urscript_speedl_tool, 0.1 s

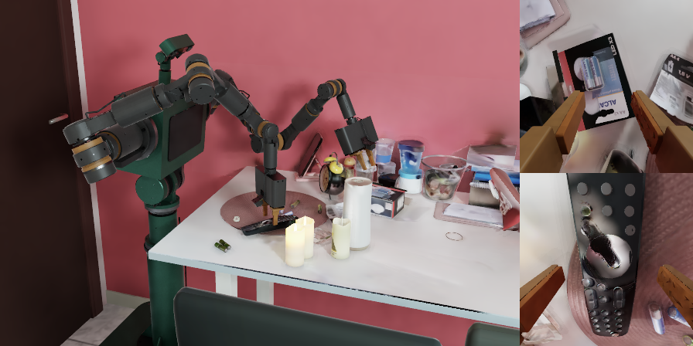R 32 766 1700, 0 100 0, -40 0 92, 66. L 362 651 1869, 36 89 -26, -77 13 -63, 33. Camera 814, 0 34 94, 100 0 0

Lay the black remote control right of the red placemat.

speedl(in_tool([-0.003, 0.014, 0.047, -0.01, -0.01, -0.02]), a=5) # right
rq_move(28) # right
speedl(in_tool([0.000, 0.000, 0.000, 0.00, 0.00, 0.00]), a=5) # left
rq_move(142) # left
